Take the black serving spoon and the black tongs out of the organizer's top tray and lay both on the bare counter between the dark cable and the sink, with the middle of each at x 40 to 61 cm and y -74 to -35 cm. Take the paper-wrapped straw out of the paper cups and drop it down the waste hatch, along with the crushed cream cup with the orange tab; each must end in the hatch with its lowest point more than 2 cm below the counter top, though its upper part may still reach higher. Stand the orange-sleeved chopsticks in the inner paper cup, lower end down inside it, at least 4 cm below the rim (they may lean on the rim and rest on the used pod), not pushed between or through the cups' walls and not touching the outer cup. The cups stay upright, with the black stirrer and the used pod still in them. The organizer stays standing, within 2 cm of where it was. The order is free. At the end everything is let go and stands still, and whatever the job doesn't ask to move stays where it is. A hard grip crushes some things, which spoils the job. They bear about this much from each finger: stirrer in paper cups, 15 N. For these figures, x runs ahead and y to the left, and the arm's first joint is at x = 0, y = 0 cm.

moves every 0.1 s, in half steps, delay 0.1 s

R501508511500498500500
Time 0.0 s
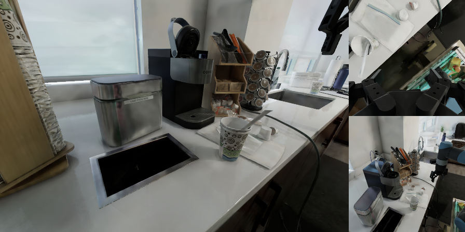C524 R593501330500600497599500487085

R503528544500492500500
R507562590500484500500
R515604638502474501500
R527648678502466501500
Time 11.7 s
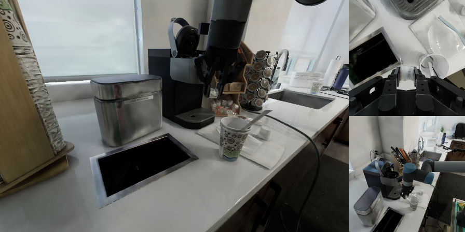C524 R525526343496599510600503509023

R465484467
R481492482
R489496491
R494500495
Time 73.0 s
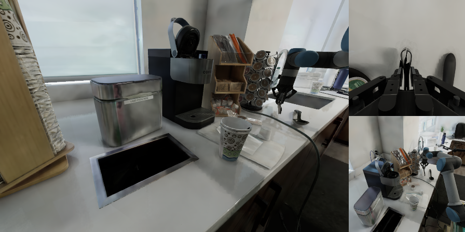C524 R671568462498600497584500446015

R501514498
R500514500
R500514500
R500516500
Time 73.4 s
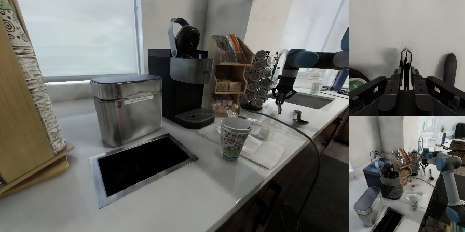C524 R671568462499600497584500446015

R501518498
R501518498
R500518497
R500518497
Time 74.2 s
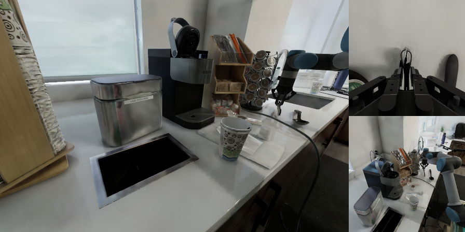C524 R671570462499600497584500446015

R501514498
R501512498
R501512498
R501508498
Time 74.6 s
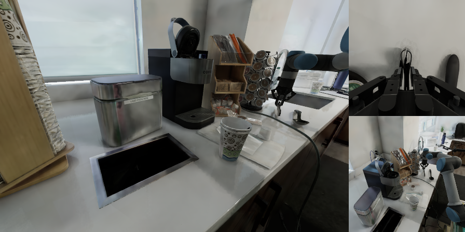C524 R671571462499600497584500446015

R500506500
hold
hold
hold
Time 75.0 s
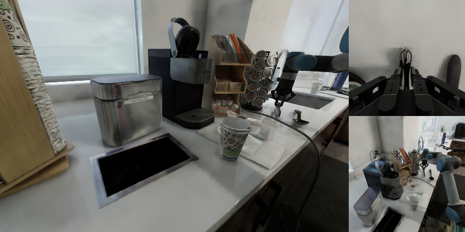C524 R671572462498600497584500446015

hold
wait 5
R500496500500500500520
R500496500500500500520
R500496500500500500520
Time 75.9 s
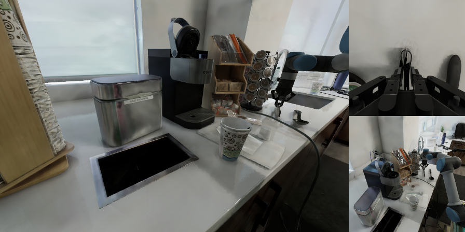C524 R671572462498600497584500446015

R500496500500500500520
R500498500500500500513
R500498500
R500486500
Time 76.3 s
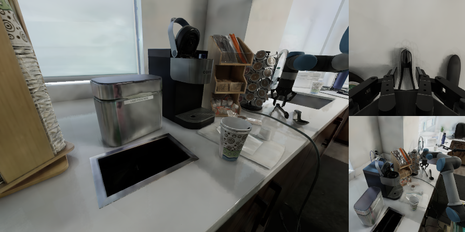C524 R671572462498600497584500446035

R500474500
R500462500
R500454500
R500460500
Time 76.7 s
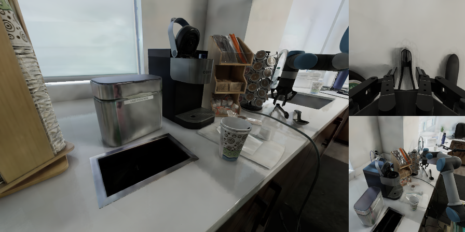C524 R671570462498600496584500446035

R500470500
R500480500
R500486500
R500490500
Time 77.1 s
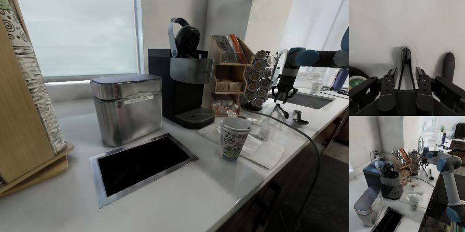C524 R671567462498600496584500446035

R500494500
hold
hold
hold
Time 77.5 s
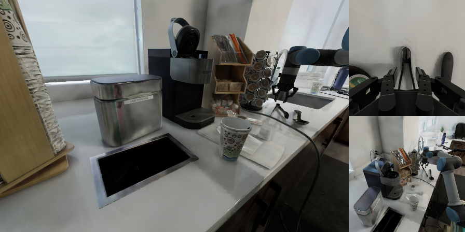C524 R671565462498600497584500446035

R500504500
R500504500
R500504500
R500504500
R500504500
R500504500
R498488499500498503500
R493444492504490508500
R485376483509478515500
R474294469517462521500
R460216448524448527500
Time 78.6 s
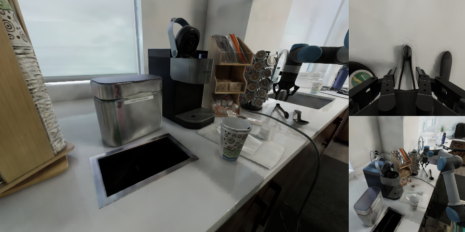C524 R670560462496600498586503449035

R465256451522456523500
R451212430528448525500
R461284443521462519500
R447236416529452521500
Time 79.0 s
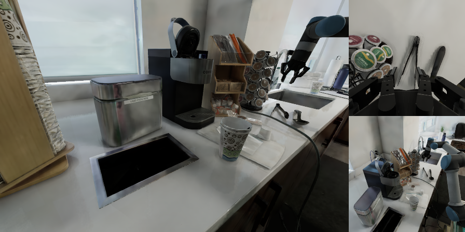C524 R666529456485599505593516468035

R457298432523464516500
R438248402531454519500
R450306422524466514500
R433264392533456516500
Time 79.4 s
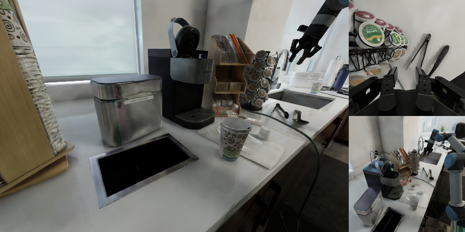C524 R661506448477597511596525484035

R447320416526468513500
R431290391533460513500
R423284379536458513500
R436326400528466510500
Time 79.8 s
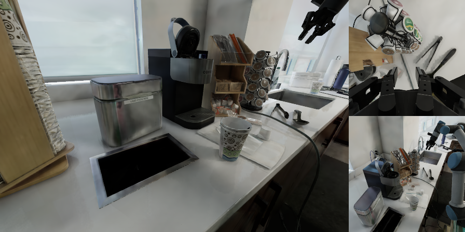C524 R653478436467593519594533505035

R436338400529470508500
R450374419523476506500
R464412443517484504500
R477442461510490503500
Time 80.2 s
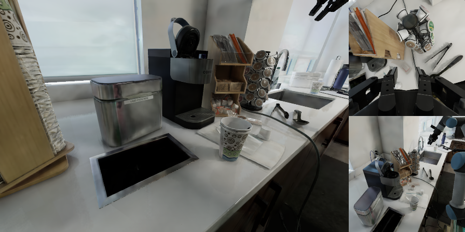C524 R646459424461589524591535521035

R486468479506494502500
R493482487
R495488493
R498492496
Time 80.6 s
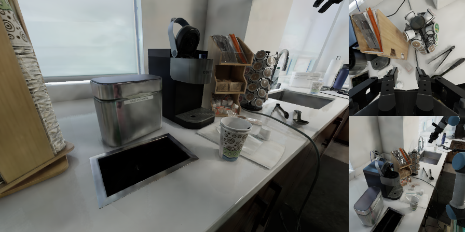C524 R644454421459587526590535525035

R498494496
R500496497
hold
hold
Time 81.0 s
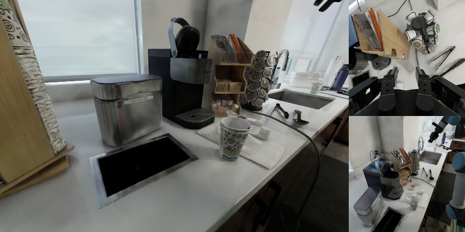C524 R643453420459587526590535526035

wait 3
R497504507500500497500
R485512522501500493500
R468524546503500487500
R444538573508500481500
R417552600513502474500
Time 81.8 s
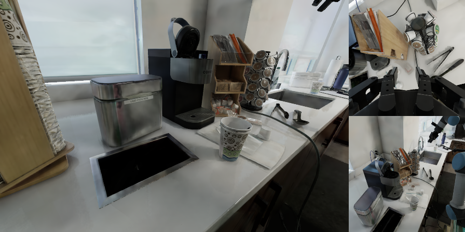C524 R642454422461588527591532526035

R388562623517504470500
R358566640523506468500
R330564645531508468500
R303560644535510472500
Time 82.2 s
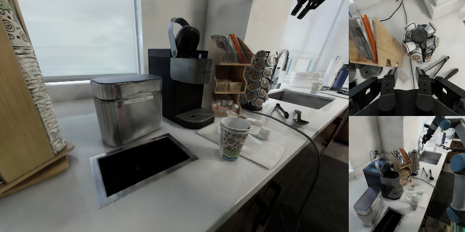C524 R630459435472590534594519527035

R286552633540512478500
R329540599532510485500
R324534582533510491500
R327528566532510495500
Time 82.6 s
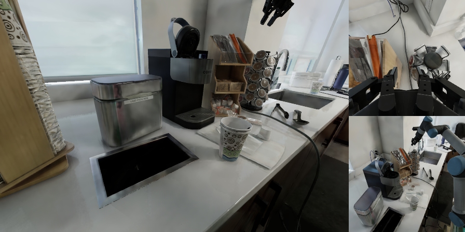C524 R608464451483586548597505524035

R327524556532510498500
R340522543528510500500
R373518531523508500500
R413516520514504501500
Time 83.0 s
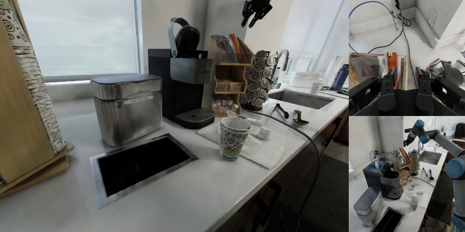C524 R589466458487579560598501521035

R446516513507502501500
R470514509
R483514505
R491514505
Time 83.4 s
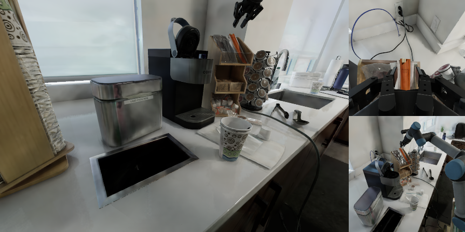C524 R581466459488576564598500519035

R493512505
R495512503
R497510503
R499506502
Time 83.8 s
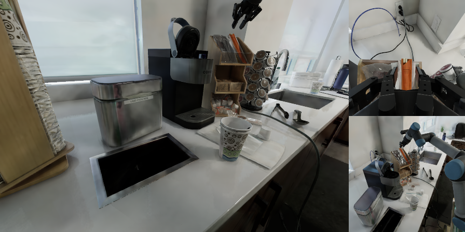C524 R580467459488576564598500519035

hold
hold
hold
hold
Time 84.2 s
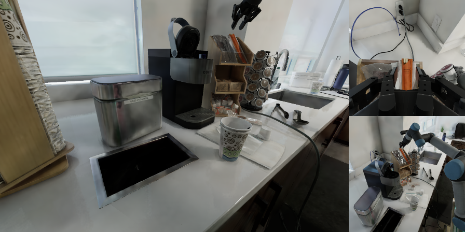C524 R580468460488576564598500519035

hold
R499504504
R498510512
R497516516
R496518517
R496518517
R496516517
R496514517
